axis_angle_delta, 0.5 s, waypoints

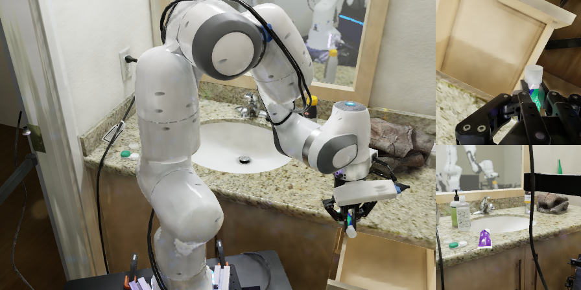R 68 -443 52, -9 -12 -99, 16 98 -13, 18. Camera -699 57 845, 83 -17 -54, -20 -98 0

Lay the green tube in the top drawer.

position: -6.7 -4.2 -4.5; rotation: -0.31 -0.05 -0.95 19.6; gripper: 0.0
